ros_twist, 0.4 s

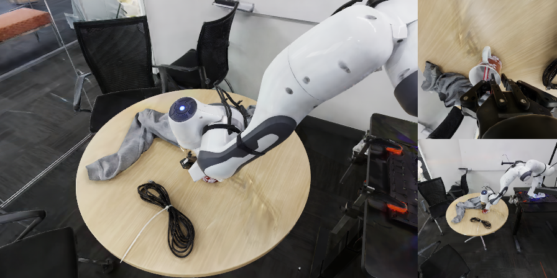R 674 107 85, 3 -31 -95, 59 77 -23, 25. Camera 412 578 756, 32 -63 -71, -90 -44 -1

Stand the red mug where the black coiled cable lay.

twist: {linear: {x: 0.002, y: 0.000, z: 0.000}, angular: {x: 0.00, y: 0.00, z: 0.00}}
gripper: {position: 0.000}
